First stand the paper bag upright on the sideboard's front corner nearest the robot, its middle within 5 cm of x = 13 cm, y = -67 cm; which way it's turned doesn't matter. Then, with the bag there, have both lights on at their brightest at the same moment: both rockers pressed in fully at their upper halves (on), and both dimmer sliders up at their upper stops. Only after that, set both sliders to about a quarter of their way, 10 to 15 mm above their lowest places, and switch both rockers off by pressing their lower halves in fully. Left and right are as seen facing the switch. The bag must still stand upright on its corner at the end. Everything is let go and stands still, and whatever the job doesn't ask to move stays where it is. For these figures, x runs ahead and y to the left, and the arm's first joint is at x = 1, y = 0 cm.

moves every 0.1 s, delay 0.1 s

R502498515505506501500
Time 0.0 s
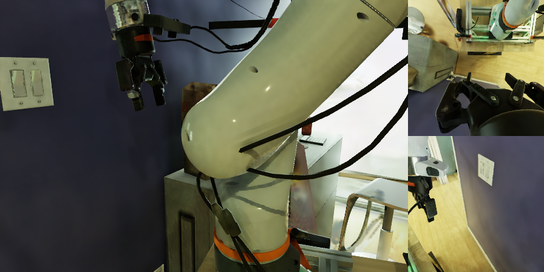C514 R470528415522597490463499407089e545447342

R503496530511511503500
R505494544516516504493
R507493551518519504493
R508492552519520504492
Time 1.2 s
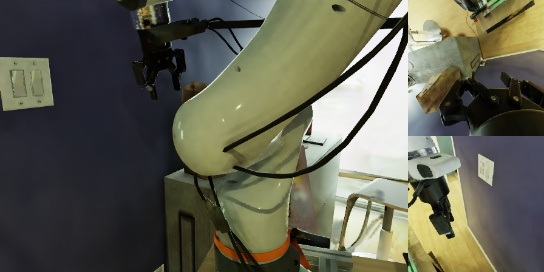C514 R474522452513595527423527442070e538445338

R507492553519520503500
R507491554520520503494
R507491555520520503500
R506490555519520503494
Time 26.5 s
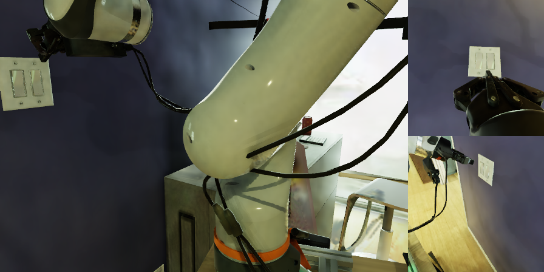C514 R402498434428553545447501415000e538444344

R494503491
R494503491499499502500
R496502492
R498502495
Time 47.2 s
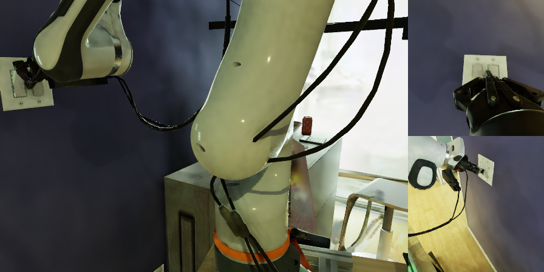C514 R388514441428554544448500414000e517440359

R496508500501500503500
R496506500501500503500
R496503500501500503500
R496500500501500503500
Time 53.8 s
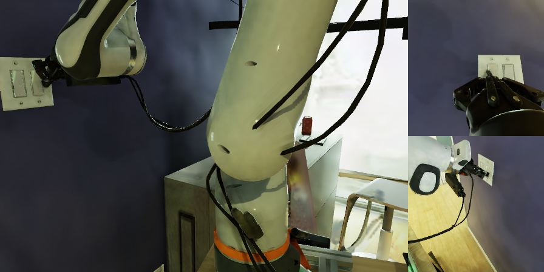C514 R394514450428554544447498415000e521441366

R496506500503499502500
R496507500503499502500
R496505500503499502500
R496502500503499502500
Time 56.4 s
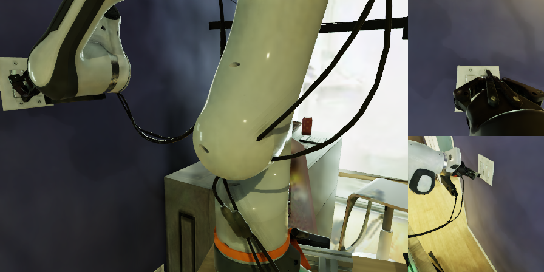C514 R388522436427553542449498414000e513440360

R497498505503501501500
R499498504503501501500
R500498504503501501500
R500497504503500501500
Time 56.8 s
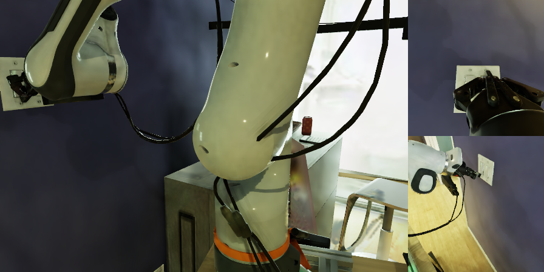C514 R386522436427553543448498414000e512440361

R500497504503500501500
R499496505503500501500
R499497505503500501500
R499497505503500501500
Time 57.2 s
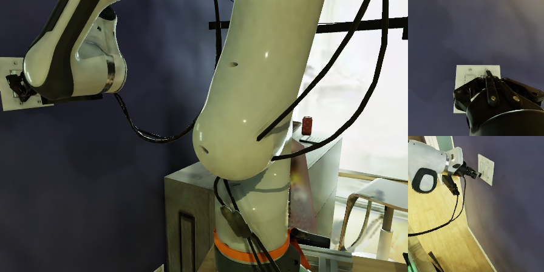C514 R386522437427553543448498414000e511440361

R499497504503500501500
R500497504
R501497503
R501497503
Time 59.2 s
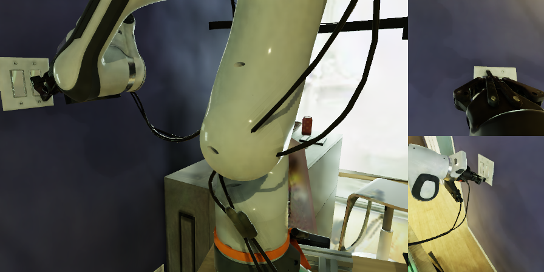C514 R394522446428554545447501415000e515440364

R494495499500499503500
R495496499501499503500
R496497499
R497497499
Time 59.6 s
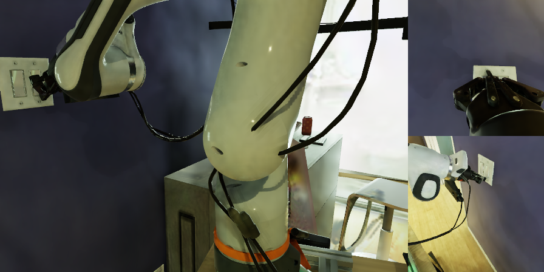C514 R393522446428553544448500415000e515440365

R496497499
R496496500
R495497500
R495497501
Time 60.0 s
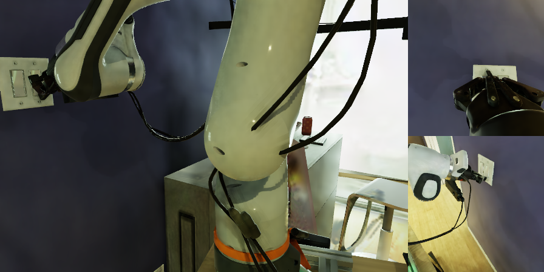C514 R392521447427553544448500415000e515440366

R495497501
R496497500
R497497500
R498498499
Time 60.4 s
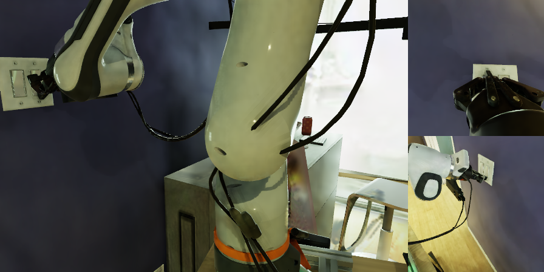C514 R391521447427553544448500415000e514440366

R498498499
R498498499
R498498499
R498498499
R498498499
R503497496
R507497494
R512495491
R516494488
R524479486500500501530
R531465484500500501530
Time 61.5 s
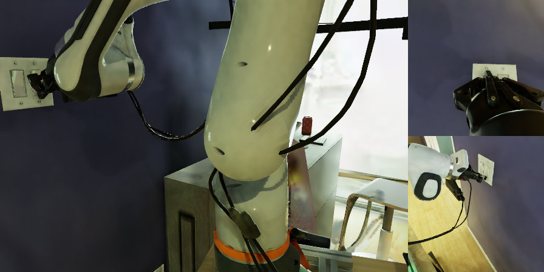C514 R392520446427552544448500414002e516440365

R536454483500500500540
R540449481500500499540
R542448479500499499540
R542450477500499499540
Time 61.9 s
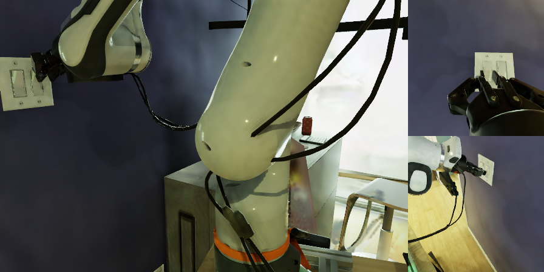C514 R398507445427551545447499415033e528441359

R534468480500498498540
R525485483500498498540
R516499487500498498534
R510507490500499498525
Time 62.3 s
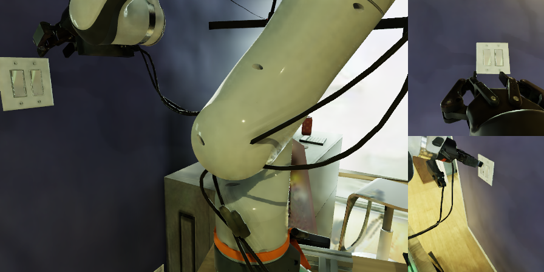C514 R405495442426550545447498415068e541444352

R508509492500499498516
R507507493500499498507
R507504495
R506501496
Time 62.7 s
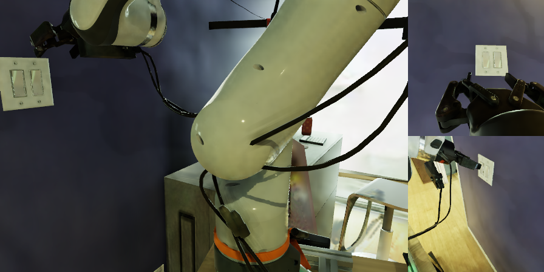C514 R406497440426551544448499415089e543445351

R504499498
R502499498
hold
hold
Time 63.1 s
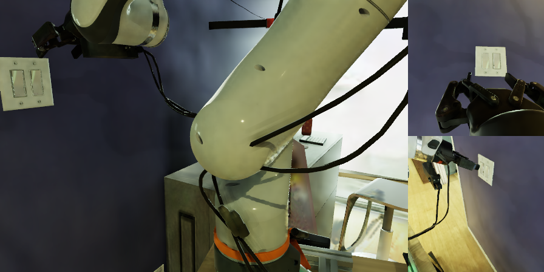C514 R407497439426551544448499414089e544445350

hold
R499500502
R499500502
R499500502
R499500502
R499500502
R499500502
R499500502
R499500502
R499500502
R499500502
hold
R499499501
R498499501
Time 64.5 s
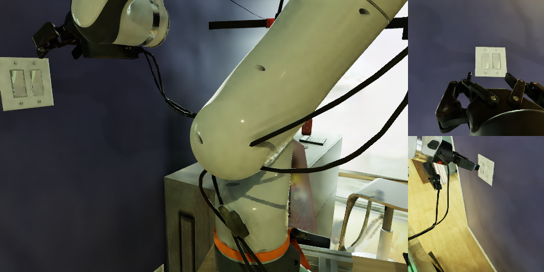C514 R407497439427552544448499415089e544445350

R498499500
hold
hold
hold
hold
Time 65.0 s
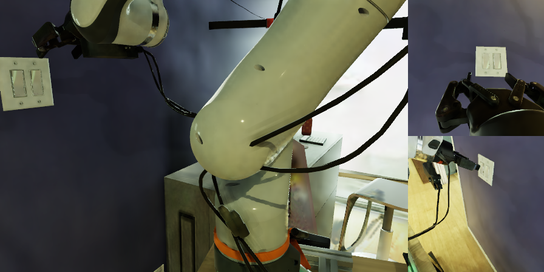C514 R407497440427552544448499415089e544445350

hold
hold
hold
hold
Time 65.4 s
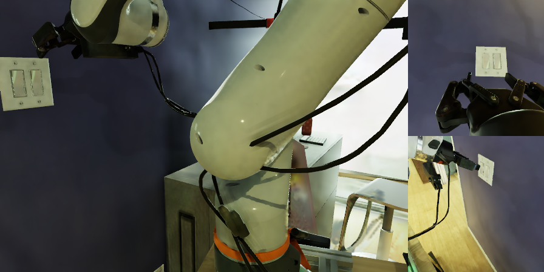C514 R407497440427552544448499415089e544445350

hold
hold
hold
hold
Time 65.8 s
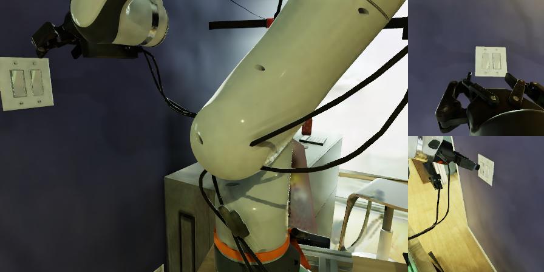C514 R407497440427552544448499414089e544445350

hold
hold
hold
hold
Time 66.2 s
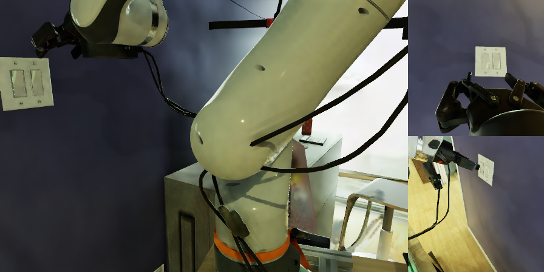C514 R407497439426552544448499414089e544445350

done
